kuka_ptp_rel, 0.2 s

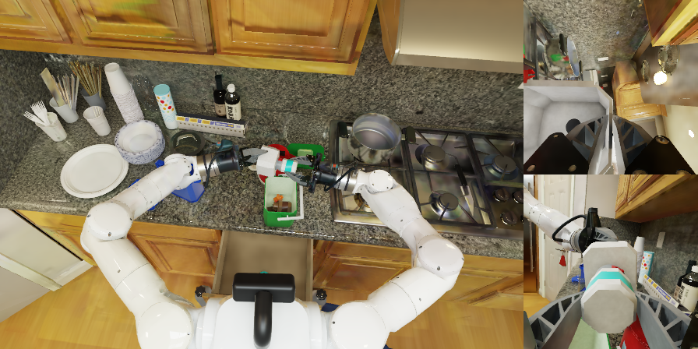R joints 0 -31 -18 -77 89 -24 57, 525 -82 219, 24 97 -1, 96 -24 13, 44. L joints -17 -46 42 -78 -164 40 -47, 546 5 267, 25 -97 8, -16 4 99, 3. Camera -104 6 1113, 55 1 -83, 3 -100 1

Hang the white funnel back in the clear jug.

R: PTP_REL {A1 0.04, A2 -0.02, A3 -0.22, A4 0.03, A5 7.06, A6 10.47, A7 2.20}
R: GRIP(0.0)
L: PTP_REL {A1 0.03, A2 0.08, A3 0.04, A4 0.03, A5 -0.10, A6 -0.15, A7 0.04}
L: GRIP(0.0)
